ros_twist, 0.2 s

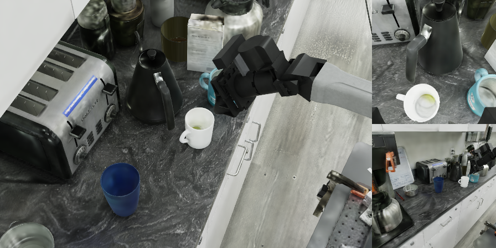R 494 -12 140, 76 2 -65, -2 -100 -5, 43. Camera 194 686 1072, 30 -52 -80, -86 -51 1

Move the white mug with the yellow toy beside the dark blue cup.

twist: {linear: {x: 0.094, y: -0.006, z: -0.041}, angular: {x: 0.01, y: 0.01, z: 0.00}}
gripper: {position: 0.043}
